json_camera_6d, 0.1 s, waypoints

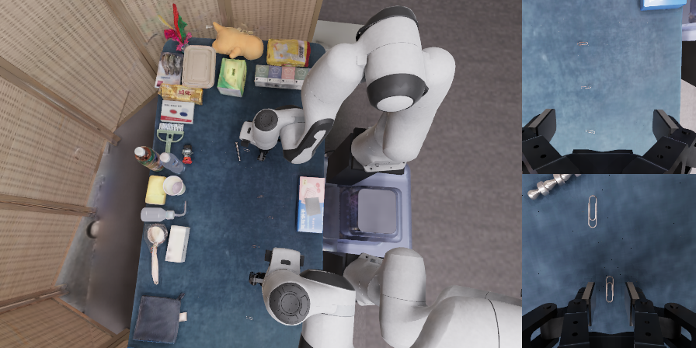R 15 -98 1236, 0 19 98, 28 -94 18, 27. L 41 291 860, -3 20 98, 99 15 0, 85. Camera 1225, 0 -18 -98
{"right": {"position": [0.015, -0.098, 1.236], "rotation": [-0.961, -0.273, 0.051, 0.277, -0.944, 0.179], "gripper": 0.027}, "left": {"position": [0.041, 0.291, 0.860], "rotation": [0.145, -0.968, 0.202, 0.989, 0.148, -0.002], "gripper": 0.085}}

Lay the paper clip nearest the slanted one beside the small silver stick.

{"right": {"position": [0.016, -0.096, 1.244], "rotation": [-0.960, -0.273, 0.054, 0.278, -0.944, 0.177], "gripper": 0.027}, "left": {"position": [0.041, 0.291, 0.860], "rotation": [0.146, -0.968, 0.202, 0.989, 0.148, -0.002], "gripper": 0.085}}
